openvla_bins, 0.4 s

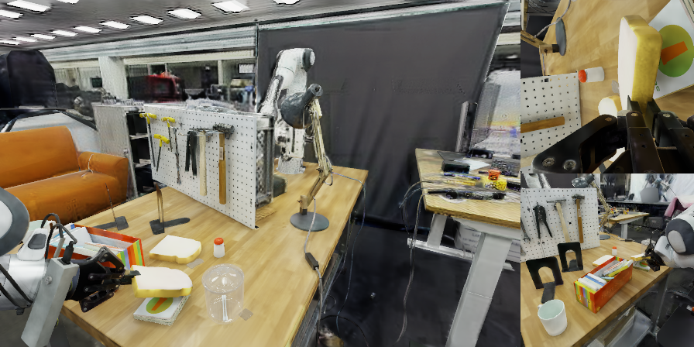R -289 234 577, 65 26 71, -35 94 -3, 10. Camera 486, 1 -95 -30

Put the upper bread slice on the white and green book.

128 128 128 128 128 128 0
